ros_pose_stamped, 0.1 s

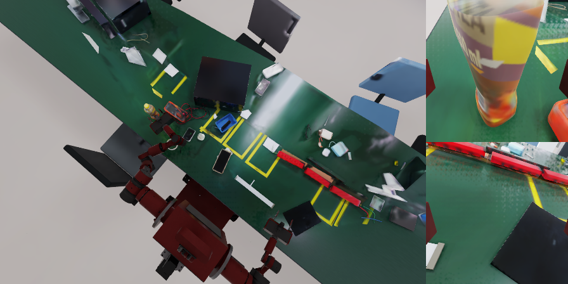R 389 -430 132, 93 -2 -36, 9 -96 28, 92. L 389 714 136, 16 92 -35, 98 -18 -1, 92. Camera 288 94 1472, 15 12 -98, 62 -79 0
right_pose: {position: {x: 0.3893, y: -0.4301, z: 0.1322}, orientation: {x: 0.817, y: 0.115, z: 0.558, w: 0.091}}
right_gripper: {position: 0.0915}
left_pose: {position: {x: 0.3892, y: 0.7137, z: 0.1359}, orientation: {x: -0.630, y: -0.526, z: -0.436, w: 0.368}}
left_gripper: {position: 0.0916}

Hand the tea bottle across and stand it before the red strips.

left_pose: {position: {x: 0.3910, y: 0.7243, z: 0.1359}, orientation: {x: -0.630, y: -0.527, z: -0.435, w: 0.369}}
left_gripper: {position: 0.0915}
